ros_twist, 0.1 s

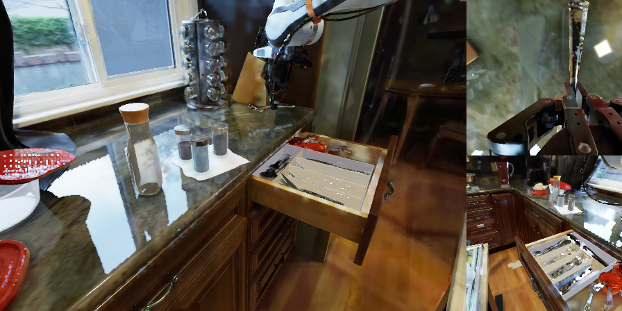R 724 -151 48, 5 -1 -100, -91 42 -5, 7. Camera 209 605 321, 61 -63 -47, -72 -69 0

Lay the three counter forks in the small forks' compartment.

twist: {linear: {x: 0.000, y: 0.002, z: 0.004}, angular: {x: 0.00, y: 0.00, z: 0.00}}
gripper: {position: 0.000}
